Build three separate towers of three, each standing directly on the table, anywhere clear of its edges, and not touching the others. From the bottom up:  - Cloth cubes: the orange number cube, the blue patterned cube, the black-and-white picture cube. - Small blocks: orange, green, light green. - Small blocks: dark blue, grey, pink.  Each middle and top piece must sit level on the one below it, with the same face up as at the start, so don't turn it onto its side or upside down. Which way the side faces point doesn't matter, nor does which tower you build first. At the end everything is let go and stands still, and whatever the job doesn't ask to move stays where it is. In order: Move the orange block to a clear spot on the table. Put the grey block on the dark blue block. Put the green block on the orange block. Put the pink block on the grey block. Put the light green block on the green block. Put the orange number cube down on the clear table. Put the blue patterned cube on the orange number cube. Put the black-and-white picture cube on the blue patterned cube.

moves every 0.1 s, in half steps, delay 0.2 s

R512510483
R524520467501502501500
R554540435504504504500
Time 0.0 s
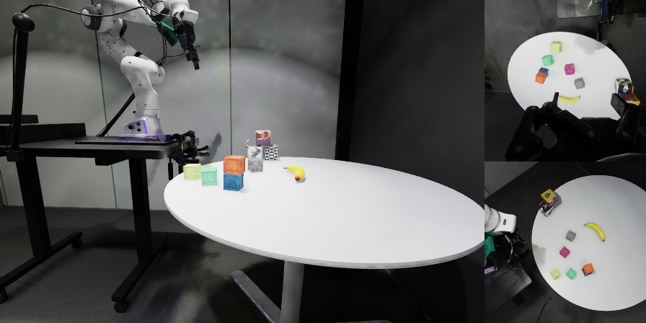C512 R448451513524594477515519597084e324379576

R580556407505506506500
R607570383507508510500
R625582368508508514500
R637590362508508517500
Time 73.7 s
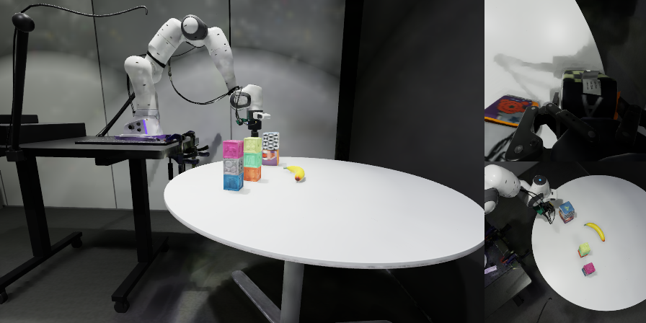C512 R517551565500600500496500600084e441399563

R500500500499498501460
R499500499499500501460
R500500497499500501460
R499500496499500501460
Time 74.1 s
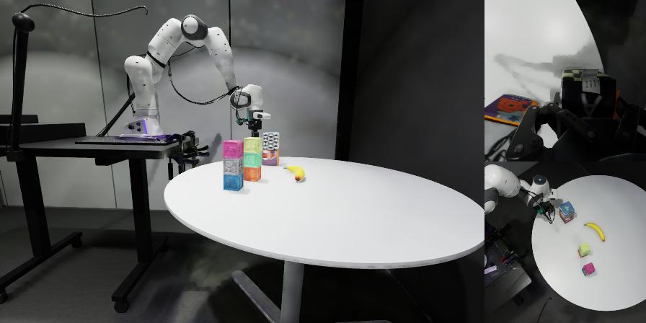C512 R517551565500600500496500600072e441399563

R484484498500500506460
R470468498500500508460
R472418499500500508460
R475370499501500507490
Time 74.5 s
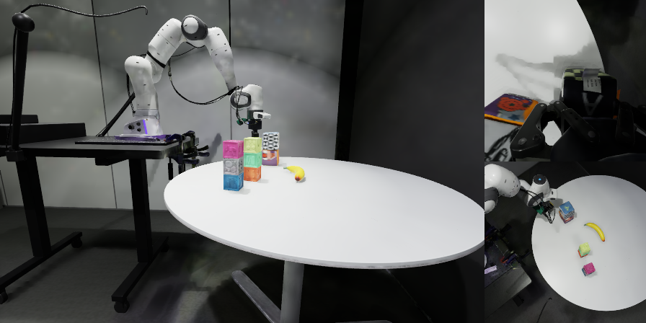C512 R517551565499600500496500600067e440398563

R477322499
R473294501
R487294474501510501490
R501304449503518500490
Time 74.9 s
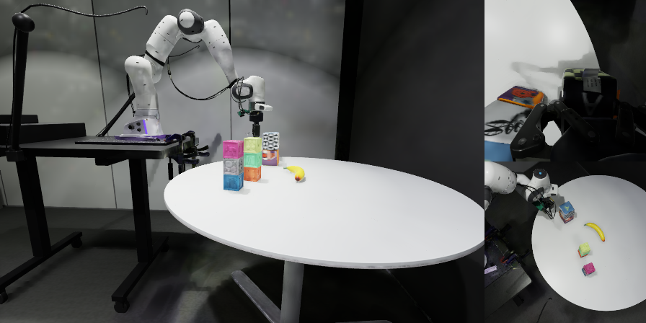C512 R519533564498600499496501600067e433390563

R525342407504528499490
R549376377504534499490
R562422362506534500490
R570458359507534502490
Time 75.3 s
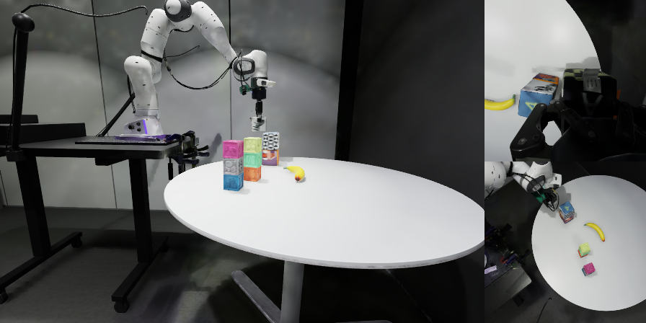C512 R524507552500600497507503600067e424380561

R560506394508526503490
R550544428508518503490
R533562471508510503490
R521562499508504503490
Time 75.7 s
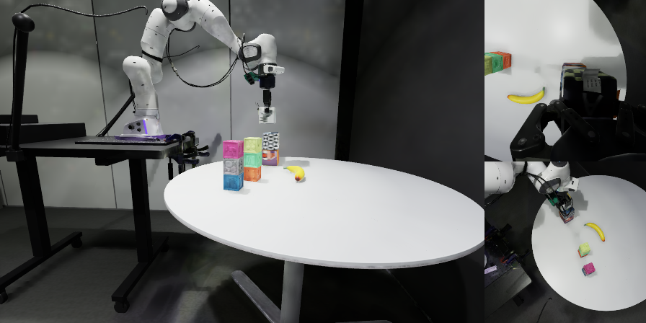C512 R532502531501600497522503598067e426383556

R515542510507502502490
R514524512507502499490
R512508513506502497490
R510500513506502497490
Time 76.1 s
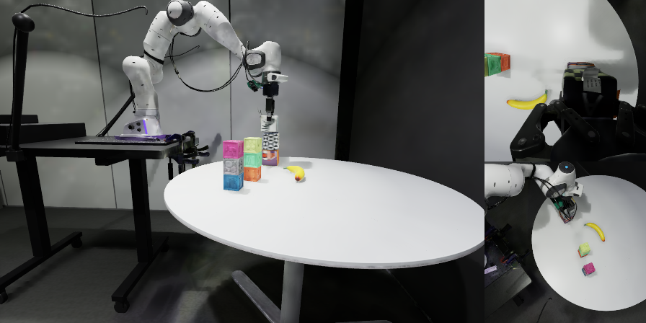C512 R533511529498600497523503597067e431388554

R510498513506502497490
R508498512506502497490
R508500512506502497490
R505500511506500497490
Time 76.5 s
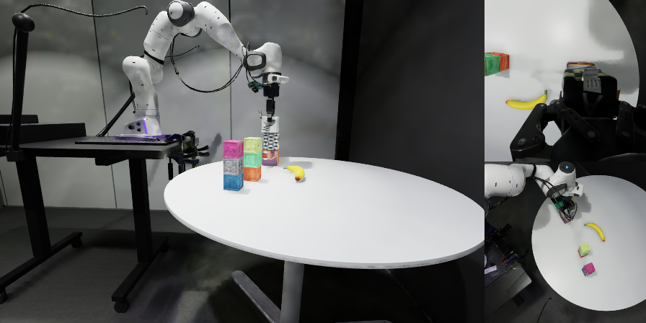C512 R534511529498600497523503597067e432389554

R505500511506500497490
R504500507
R503500503
hold
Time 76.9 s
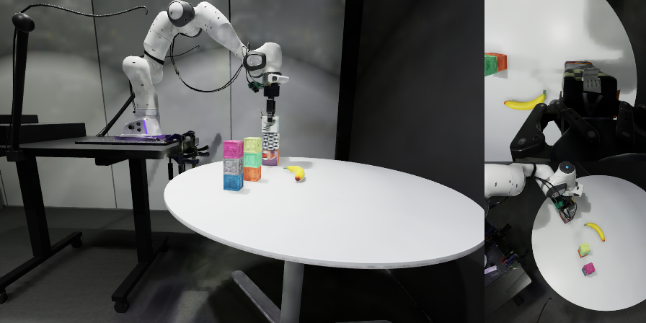C512 R535511531499600499525501597067e432389554

hold
hold
hold
R500500500500500500517
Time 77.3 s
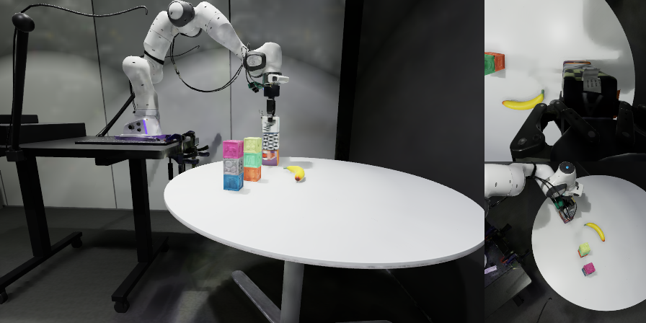C512 R535511531500600500524501597067e432389554

R500500500500500500517
R499500501500500500517
R500500500500500500511
R497482500
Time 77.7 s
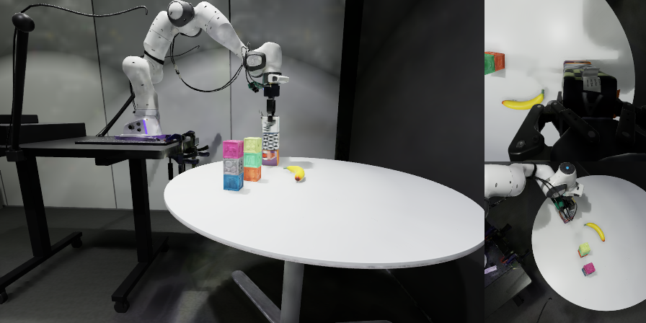C512 R535511531500600500524500597082e432389554

R493466501500500503500
R496442501
R493424501
R476404504
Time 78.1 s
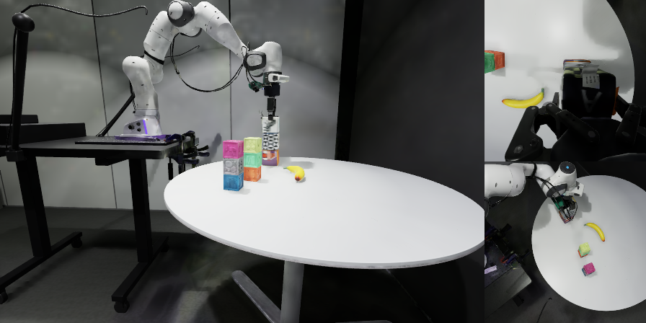C512 R536509531501600500524500597084e431388554

R457394507501500507500
R443400510501500507500
R435412510
R439432508500500503500
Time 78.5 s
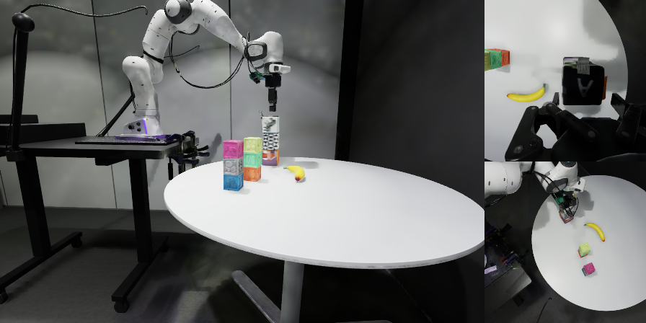C512 R536496531500600500523500597084e427384555

R445448508
R449466507
R453476506
R457486504
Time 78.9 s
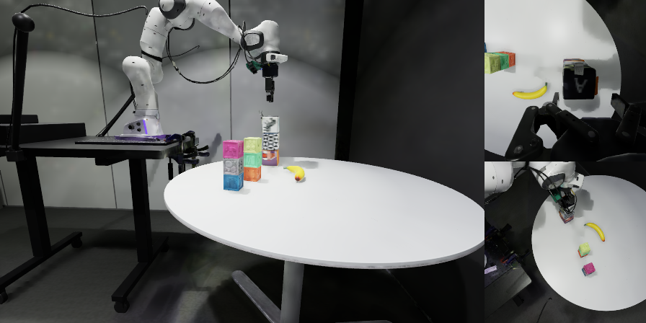C512 R533487532502600500524499597084e422379556

R462490503
R466492502
R469492502
R469490502
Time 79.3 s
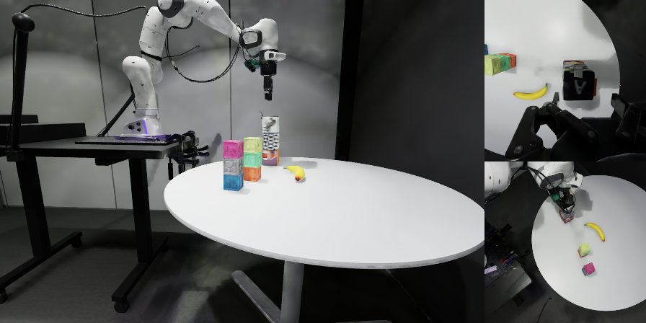C512 R531487532501600500524499597084e420378556

R473490501
R480492499
R487494498
R494500497
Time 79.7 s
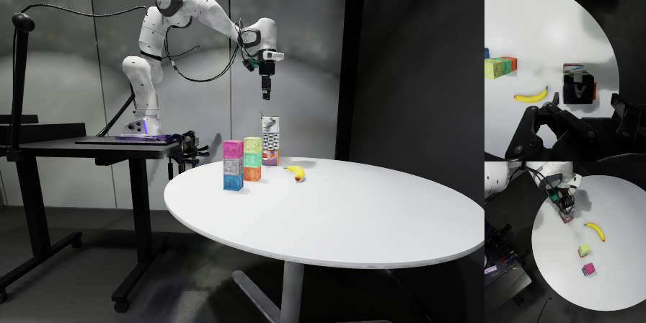C512 R528486533500600501524499597084e419377556

R500502497
R503504494
R504504496
R506502497
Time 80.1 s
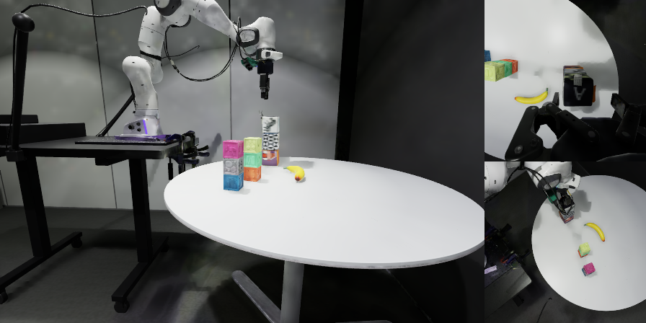C512 R527485533499600501524499597084e417376556

R506502497
R507502499
R506502500
R506502500
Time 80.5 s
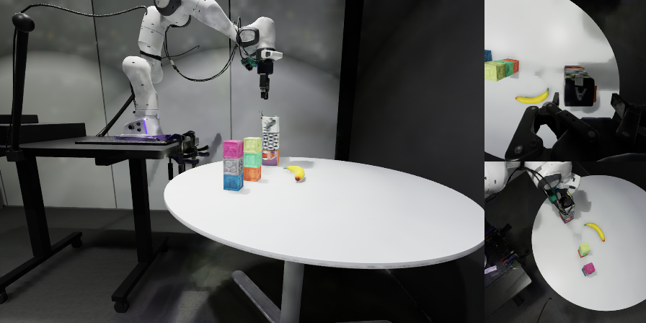C512 R527485532499600500523500597084e418376556

R506502500
R506502500
R506502500
R506502500
R506502500
R507500499
R504500499
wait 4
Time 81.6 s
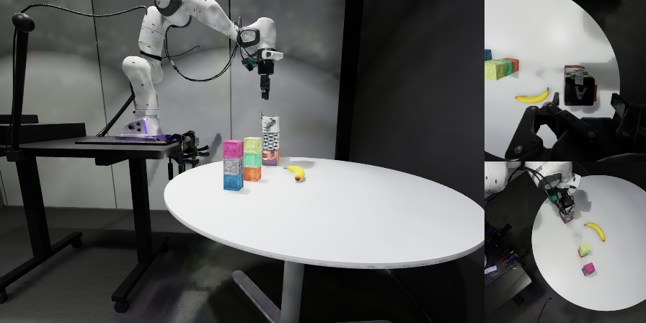C512 R527485532499600500523500597084e418377556

done
